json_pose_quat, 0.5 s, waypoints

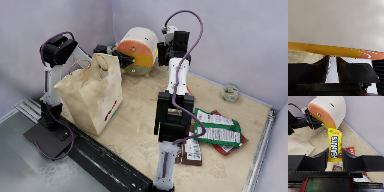R 475 -16 279, 58 69 -44, 76 -65 -1, 44. L 527 230 140, 94 -30 -17, 17 -4 99, 22. Camera -184 -364 819, 56 39 -73, 58 -82 0
{"right": {"position": [0.475, -0.016, 0.279], "rotation": [0.226, -0.771, -0.354, -0.478], "gripper": 0.044}, "left": {"position": [0.527, 0.230, 0.140], "rotation": [0.523, 0.614, 0.456, 0.376], "gripper": 0.022}}

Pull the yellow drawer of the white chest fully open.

{"right": {"rotation": [0.226, -0.772, -0.353, -0.478], "gripper": 0.035}, "left": {"position": [0.517, 0.311, 0.135], "rotation": [0.457, 0.595, 0.530, 0.395], "gripper": 0.000}}
